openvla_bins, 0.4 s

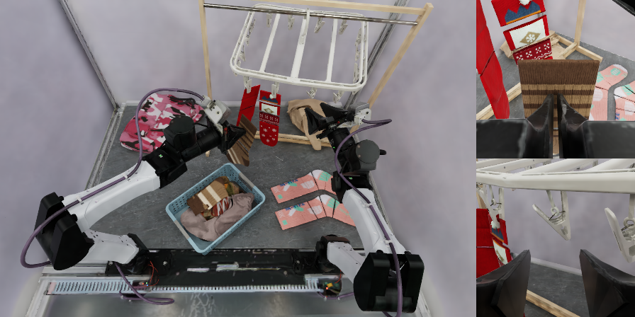R 228 -147 732, -37 -92 16, 91 -32 25, 49. L 11 -81 730, 82 -46 34, 57 67 -48, 3. Camera 891, 2 -57 -82

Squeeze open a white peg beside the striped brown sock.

128 128 128 128 128 128 149 165 129 131 133 138 132 1
